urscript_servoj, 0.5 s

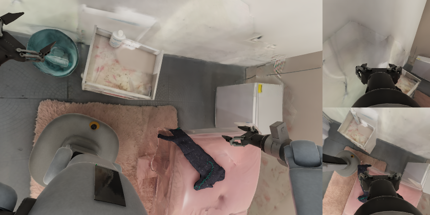R joints -78 -65 4 95 90 -12 -52, 399 -477 440, 8 3 -100, 71 -70 4, 96. L joints 97 -61 -71 -133 -41 34 25, 418 323 403, 91 -29 -30, -30 -96 2, 103. Camera 268 131 1025, 14 -39 -91, 39 -83 41
servoj([-1.3536, -1.1407, 0.0642, 1.6612, 1.5687, -0.2083, -0.9138]) # right
rq_move(18) # right
servoj([1.6993, -1.0683, -1.2458, -2.3292, -0.7072, 0.6006, 0.4372]) # left
rq_move(0) # left

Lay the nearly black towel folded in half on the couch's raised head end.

servoj([-1.3750, -1.2768, 0.1644, 2.0678, 1.4445, -0.2754, -0.6377]) # right
rq_move(1) # right
